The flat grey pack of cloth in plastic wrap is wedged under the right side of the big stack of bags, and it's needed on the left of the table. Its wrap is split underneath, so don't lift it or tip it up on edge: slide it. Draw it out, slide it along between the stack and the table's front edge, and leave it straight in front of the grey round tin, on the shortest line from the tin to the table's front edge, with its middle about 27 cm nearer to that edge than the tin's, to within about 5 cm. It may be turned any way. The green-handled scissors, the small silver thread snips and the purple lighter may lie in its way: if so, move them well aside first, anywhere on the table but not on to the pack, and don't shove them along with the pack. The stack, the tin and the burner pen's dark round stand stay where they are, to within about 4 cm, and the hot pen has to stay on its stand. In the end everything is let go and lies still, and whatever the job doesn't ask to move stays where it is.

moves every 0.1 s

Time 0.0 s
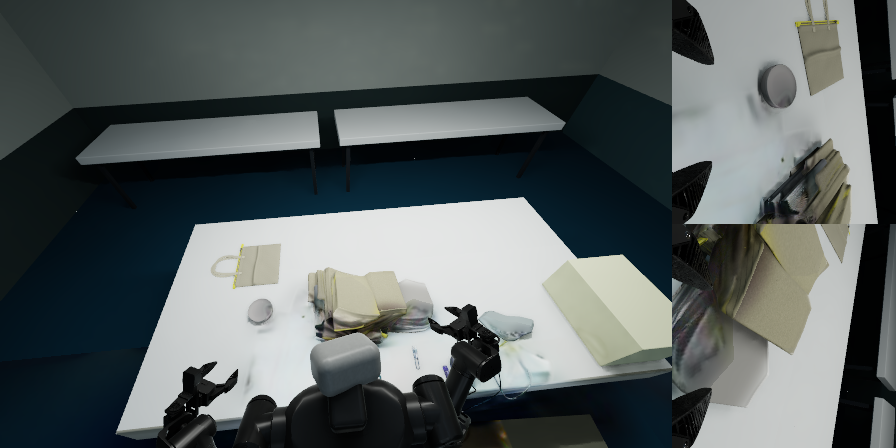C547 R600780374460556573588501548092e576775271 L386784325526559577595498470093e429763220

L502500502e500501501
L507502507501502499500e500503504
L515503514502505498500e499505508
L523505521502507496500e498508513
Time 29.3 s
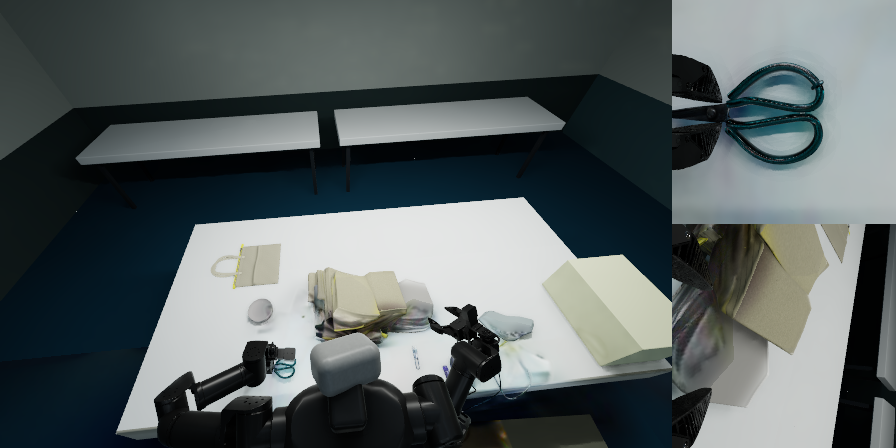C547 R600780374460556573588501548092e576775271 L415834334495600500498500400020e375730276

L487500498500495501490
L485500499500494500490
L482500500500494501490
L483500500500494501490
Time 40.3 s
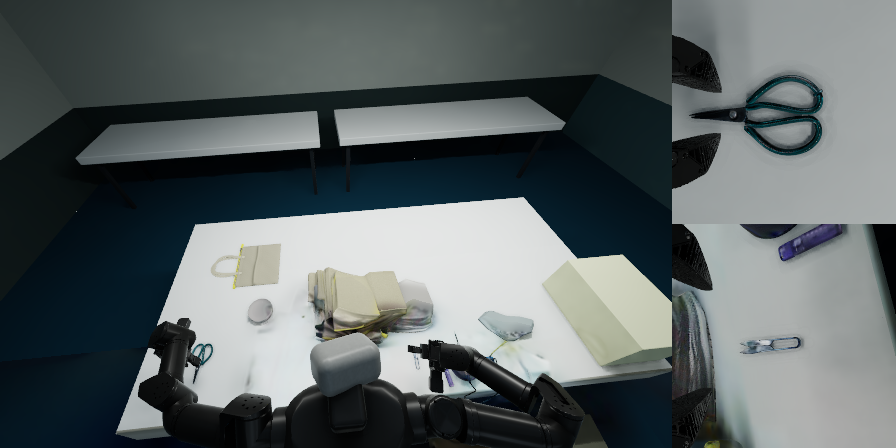C547 R589815345504594535401499513092e633711267 L327825333500600495600500501042e376727285

R484516473492489500500e501496512
R494507488497496500500e500498505
R498502497
hold
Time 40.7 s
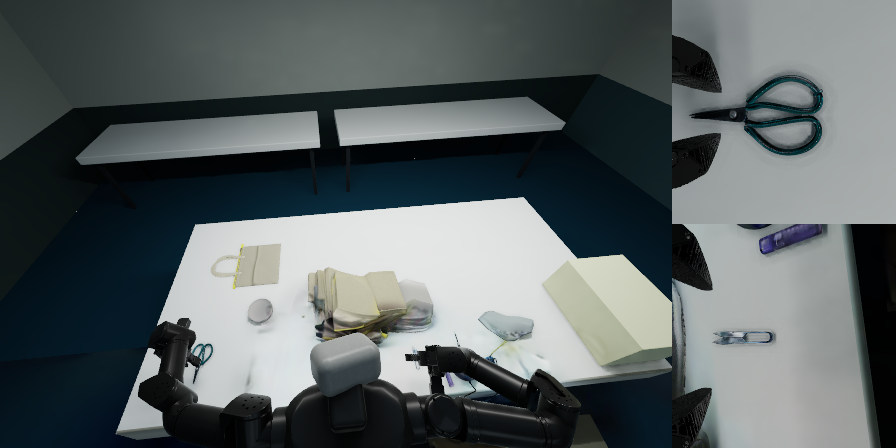C547 R585819338501596529400500503092e633710270 L327825333500600495600500501042e376727285

hold
hold
hold
R500506501500499500476
R501512501500499500476
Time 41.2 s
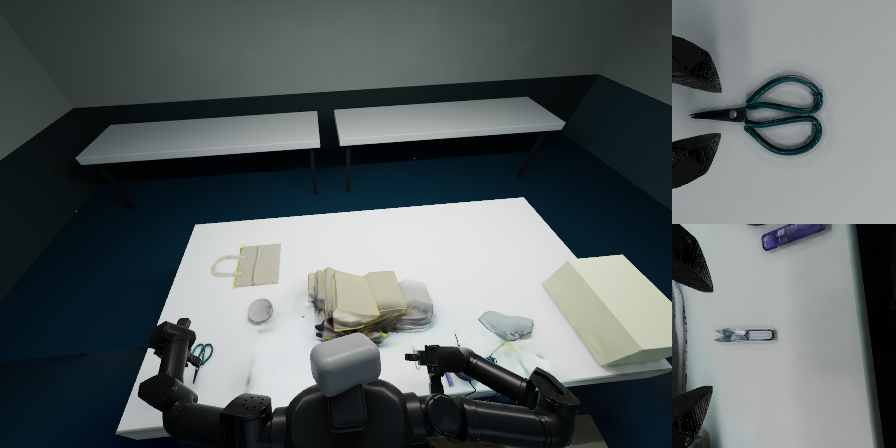C547 R585820339501595530400500502084e633709271 L327825333500600495600500501042e376727285

R502515499499500500480
R502513499499500500491
R502512499499500500467
R502512499499500500468
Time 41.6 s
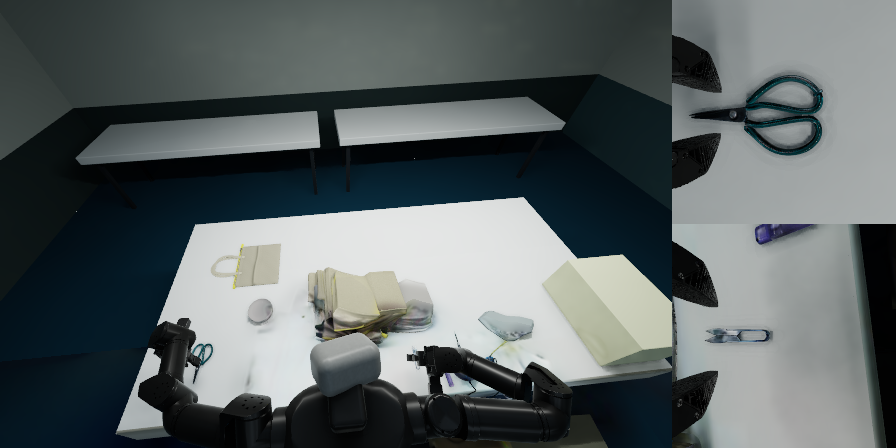C547 R585825339500596529400499502056e633709275 L327825333500600495600500501042e376727285

R502511499499499499475
R502510499499499499490
R502509499
R502508499
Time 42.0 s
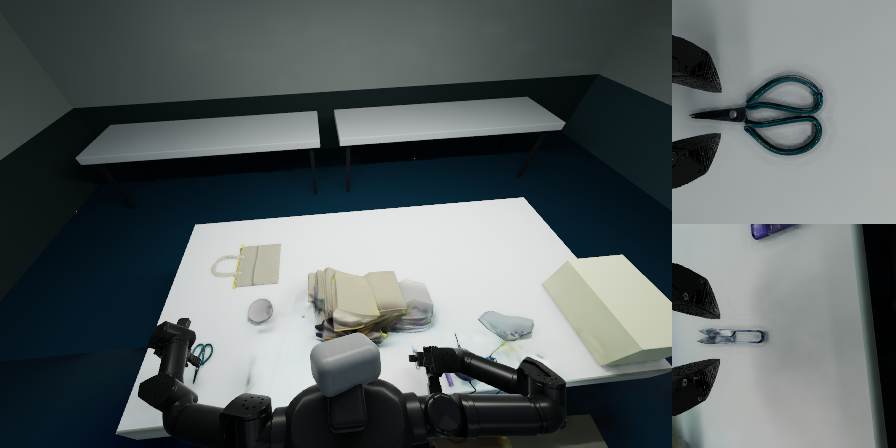C547 R585828340500596529400500502040e633709279 L327825333500600495600500501042e376727285

R502507499
R501506499
R502506499
R501506499
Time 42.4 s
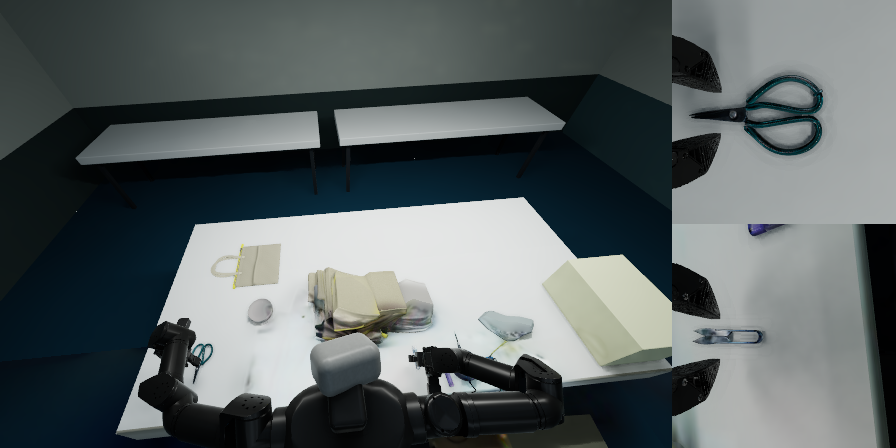C547 R585830340500596529400500502040e633709281 L327825333500600495600500501042e376727285

R502506499
R501506499
R502506499
R501504499
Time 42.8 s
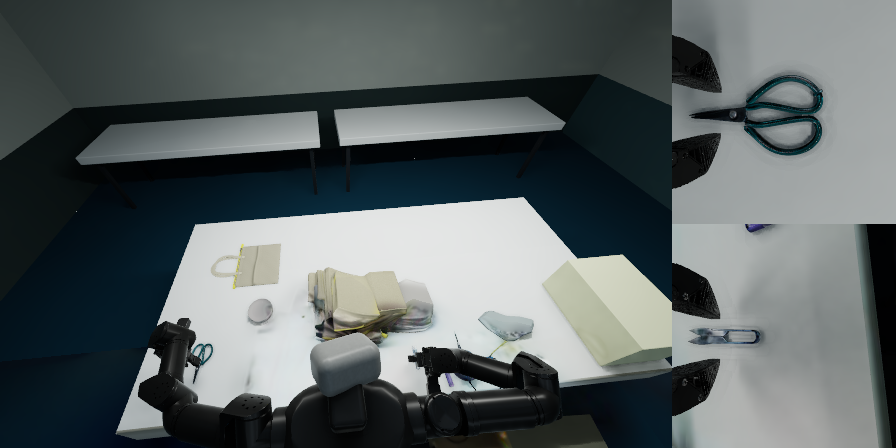C547 R585832340500596529400500501040e633709283 L327825333500600495600500501042e376727285

R502504499
R502505500
R502506500
R501506500
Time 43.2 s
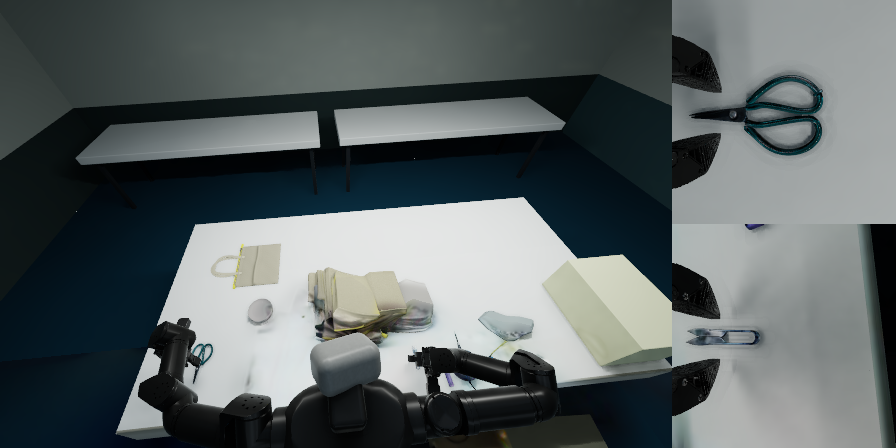C547 R585833341500596529400500501040e632709285 L327825333500600495600500501042e376727285

R501506499
R501504498
R501502498
R501501499
